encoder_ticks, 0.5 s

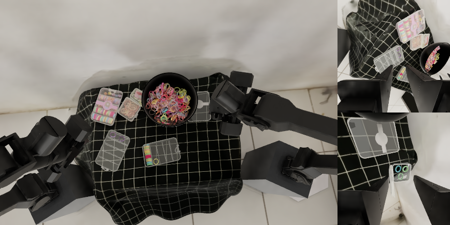R joints -7 79 49 -38 22 -29, 231 -204 81, 51 4 -86, 84 -22 49, 43. L joints 8 49 47 -62 0 -96, 118 237 142, 27 -36 -89, 60 -66 45, 24. Camera -2 6 829, 27 -2 -96, -9 -100 0
1965,2952,2605,1614,2301,1717,43,2141,2601,2583,1347,2046,960,24

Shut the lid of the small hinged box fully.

1888,3093,2777,1460,2264,1694,44,2141,2601,2583,1347,2046,960,24
